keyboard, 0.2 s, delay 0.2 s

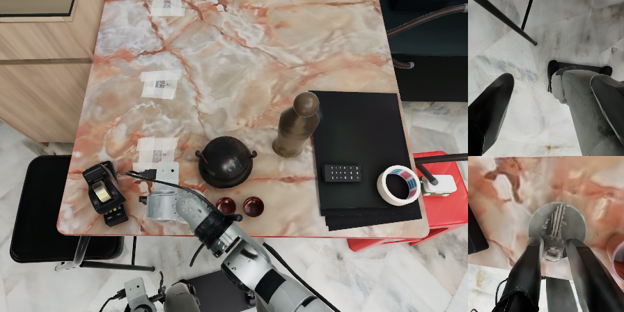R -153 701 148, -18 97 18, 98 17 5, 19. L -252 992 -57, -18 93 33, 93 5 37, 75. Camera 1080, 0 93 36, 100 0 0

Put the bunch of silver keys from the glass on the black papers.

R> r10 s1 x19
